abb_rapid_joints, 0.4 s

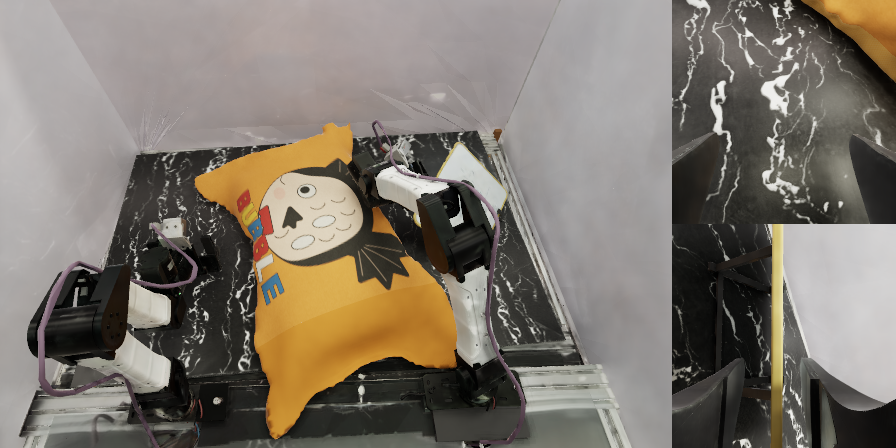R joints 24 125 93 -49 71 18, 431 -287 127, 43 -85 -31, -31 -46 83, 40. L joints 5 91 13 60 6 -3, 352 312 51, 95 -3 -32, 0 -100 8, 89. Camera -166 -36 882, 57 0 -82, -4 -100 -3
T_ROB_R: MoveAbsJ [23.6,124.5,93.0,-48.5,71.5,18.1], vmax, fine, tool0;
T_ROB_R: g_MoveTo 39.7;
T_ROB_L: MoveAbsJ [4.5,91.3,12.8,59.6,5.7,-2.7], vmax, fine, tool0;
T_ROB_L: g_MoveTo 89.4;

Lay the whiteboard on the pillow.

T_ROB_R: MoveAbsJ [23.1,123.4,91.6,-48.2,70.5,18.1], vmax, fine, tool0;
T_ROB_R: g_MoveTo 40.3;
